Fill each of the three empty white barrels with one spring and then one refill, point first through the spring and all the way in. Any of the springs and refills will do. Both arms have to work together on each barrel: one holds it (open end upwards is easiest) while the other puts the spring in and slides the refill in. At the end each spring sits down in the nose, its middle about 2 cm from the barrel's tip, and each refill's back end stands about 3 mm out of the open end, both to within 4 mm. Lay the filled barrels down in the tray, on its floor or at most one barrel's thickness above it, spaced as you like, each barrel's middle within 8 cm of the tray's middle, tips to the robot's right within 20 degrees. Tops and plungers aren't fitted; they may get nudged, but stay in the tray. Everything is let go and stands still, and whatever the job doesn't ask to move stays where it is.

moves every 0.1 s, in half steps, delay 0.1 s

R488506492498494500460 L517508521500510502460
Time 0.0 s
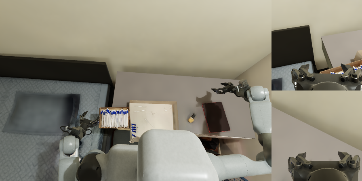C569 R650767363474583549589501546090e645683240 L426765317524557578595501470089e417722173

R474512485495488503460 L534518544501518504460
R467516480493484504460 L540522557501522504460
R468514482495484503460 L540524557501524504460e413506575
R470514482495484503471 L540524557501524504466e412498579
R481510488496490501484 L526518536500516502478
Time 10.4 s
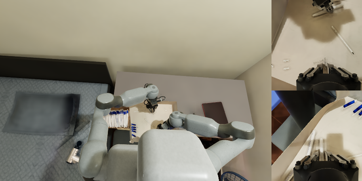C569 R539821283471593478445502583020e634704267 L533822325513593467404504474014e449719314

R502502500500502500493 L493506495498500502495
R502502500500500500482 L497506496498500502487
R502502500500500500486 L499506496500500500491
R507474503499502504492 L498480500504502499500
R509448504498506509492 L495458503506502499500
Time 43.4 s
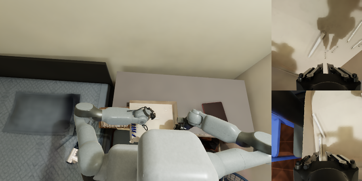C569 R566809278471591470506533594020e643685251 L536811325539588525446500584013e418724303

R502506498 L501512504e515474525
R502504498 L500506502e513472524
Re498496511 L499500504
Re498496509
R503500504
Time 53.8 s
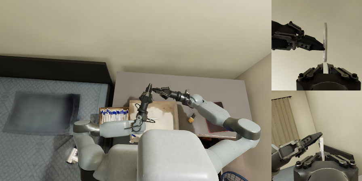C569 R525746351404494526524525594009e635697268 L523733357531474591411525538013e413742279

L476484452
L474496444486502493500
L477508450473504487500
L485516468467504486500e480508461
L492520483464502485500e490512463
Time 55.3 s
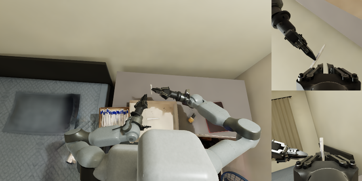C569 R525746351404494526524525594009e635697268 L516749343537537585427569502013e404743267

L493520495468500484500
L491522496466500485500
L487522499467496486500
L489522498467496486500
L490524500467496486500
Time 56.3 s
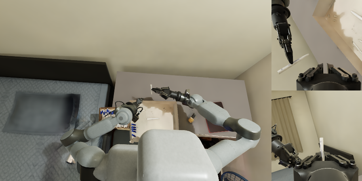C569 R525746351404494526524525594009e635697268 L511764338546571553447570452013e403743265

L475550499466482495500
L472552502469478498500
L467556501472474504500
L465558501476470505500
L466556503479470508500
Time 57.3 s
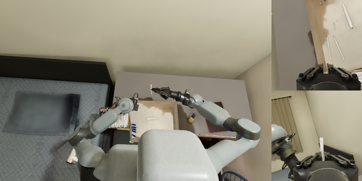C569 R525746351404494526524525594009e635697268 L496792338523593530479535409013e411748266

L499552504487490497500e531522483
L495556505485490497500e532524479
L496548501487492499500
L497528505494494499500
L502524500496496499500
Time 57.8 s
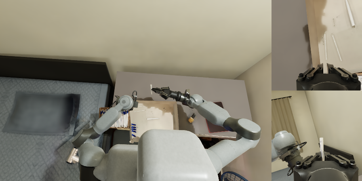C569 R525746351404494526524525594009e635697268 L495803339522595522487526404013e417752264

L504522501495498497500
L504522499495498497500
L500518502495498497500e516510489
L502516500e518510490
L500514502
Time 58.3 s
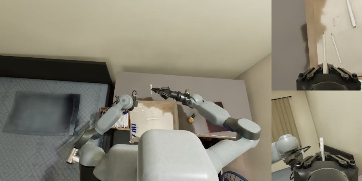C569 R525746351404494526524525594009e635697268 L496808339524595519489522403013e419753262

L500512502498498498500
L502512502
L502512500498498498500
L504508499
hold
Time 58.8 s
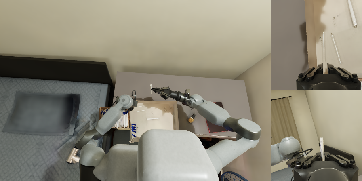C569 R525746351404494526524525594009e635697268 L496811339524595518490521403013e421754261

hold
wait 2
L507516503
L513532505
L517546503
L517550503
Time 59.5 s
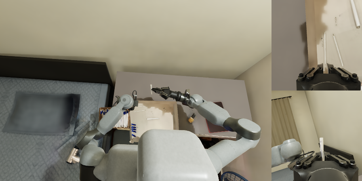C569 R525746351404494526524525594009e635697268 L498815341525595519491522403013e423755261

L510540500
L505528497
L502516500e517508492
L502510500e515506493
L500508498
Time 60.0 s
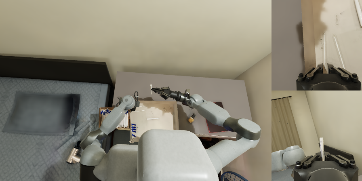C569 R525746351404494526524525594009e635697268 L500822341525595518490521403013e427757260

L498508498
L500508500498498500495
L500508500498498500495
L498508498500500502489
L498508498500500502492
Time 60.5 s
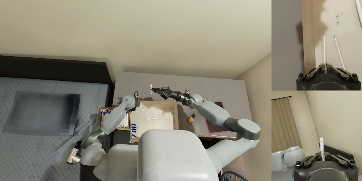C569 R525746351404494526524525594009e635697268 L501823342525595518491521403005e428757260

L495478495502502502500
L490448492505506503500
L491408496513512505500
L492386502520516506500
L500396512527522501499
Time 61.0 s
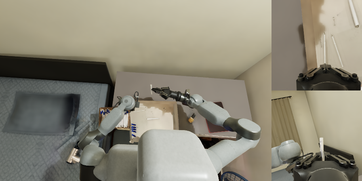C569 R525746351404494526524525594009e635697268 L498812340522595521485525404001e423755260

L504418520530526498499
L506442519530526498499e467492480
L508454519530526496499e467492476
L506460519530524496499
L504460522530524496499
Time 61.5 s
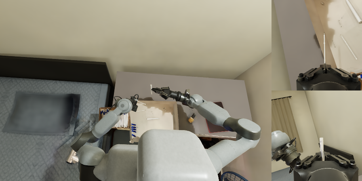C569 R525746351404494526524525594009e635697268 L500794346531586540466550420001e414752259

L508456519528524496499
L506454517528524498499
L508446517529524502499
L507442515530524506499
L513430514530524508499
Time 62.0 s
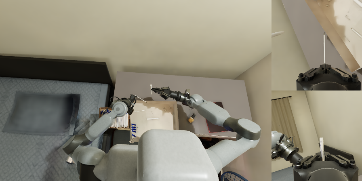C569 R525746351404494526524525594009e635697268 L501782351542573553451568445001e405747256

L515424511531522510499
L519416510531522514499
L520416506530522516499
L519408504528520519499
L519406502529518521499
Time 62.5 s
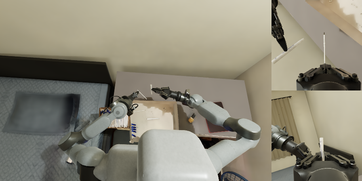C569 R525746351404494526524525594009e635697268 L505763354546564562434571475001e400742261

L523400501529516521499
L522400498529516523499
L526396497529516523499
L524398495527514523499
L525396495527514523499
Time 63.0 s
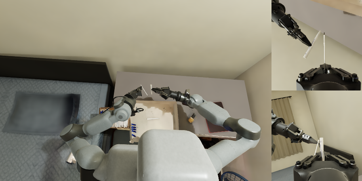C569 R525746351404494526524525594009e635697268 L509740354542557571419558502001e403738275

L524396495530514525499
L524396497530514525499
L524398497528514525499
L528416517527516523499
L534436536528518519499
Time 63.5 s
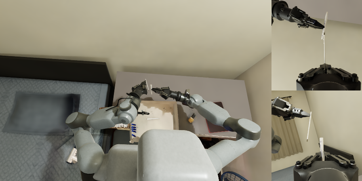C569 R525746351404494526524525594009e635697268 L515715355540548578410535524001e411731292

L520472537517512513499
L507496523507504507499e484472513
L501502516504502501499e483478508
L503500514
L503502514502502502499
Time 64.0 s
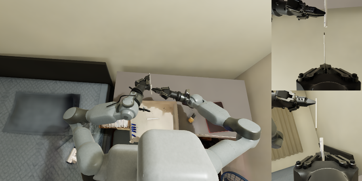C569 R525746351404494526524525594009e635697268 L519710361543542580410526535001e410725297

L504500511
L502502512503502504499
L502500510
L499500506
L498498502e493488504
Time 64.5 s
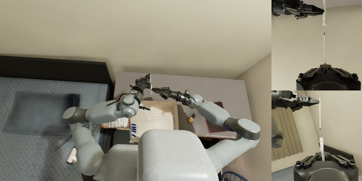C569 R525746351404494526524525594009e635697268 L520710363544541580410524537001e409724297

Le493488504
hold
hold
hold
L502506500
L502512498502500500499
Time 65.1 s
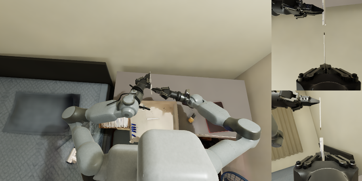C569 R525746351404494526524525594009e635697268 L520710363544541580410523537001e408723298

L501520496
L502528491
L504522491
L503520493
L502524491
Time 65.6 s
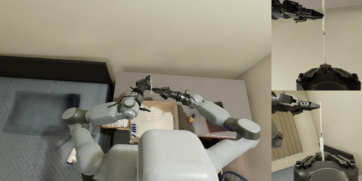C569 R525746351404494526524525594009e635697268 L521714362544540580410523538001e408724296

L502534489
L505546487
L507550484
L504538489
L502532491
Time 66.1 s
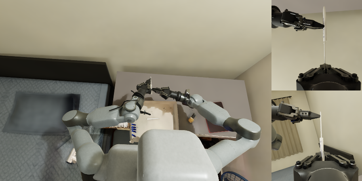C569 R525746351404494526524525594009e635697268 L522723360544540580410523538001e407727292

L501528494
L502532491
L501526494
L499518496
L500516498
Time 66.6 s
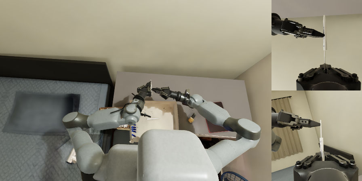C569 R525746351404494526524525594009e635697268 L523728358544540580410523538001e406729290

L500514498e502512489
L501516496e501512487
L501514496
L502512498
L502512498
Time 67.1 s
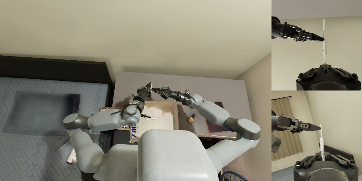C569 R525746351404494526524525594009e635697268 L523731357544540580410523538001e406731288

L500510498
L500506498
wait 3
L498504500
L498506502
L500510500
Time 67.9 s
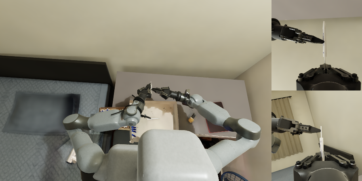C569 R525746351404494526524525594009e635697268 L523733357544540580410523538001e406732287

L500510498
L501512496
L502510498
L502508498
hold
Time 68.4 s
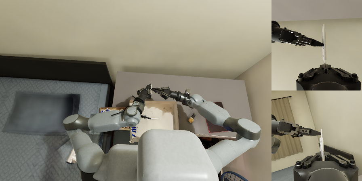C569 R525746351404494526524525594009e635697268 L523735356544540580410523538001e406732286

hold
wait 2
L500500500502500500514
L500500500502500500513
L500502500500500500511
hold
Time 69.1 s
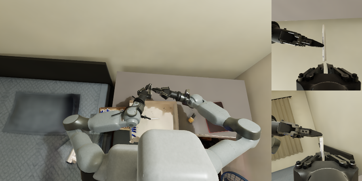C569 R525746351404494526524525594009e635697268 L523735356544540581410523538012e405732286

hold
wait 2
R505526493500498492492 L496496491
R509552484501494485492 L490492484
R510564471501492473492 L486492470500502502500
R506562460501490467492 L484494464
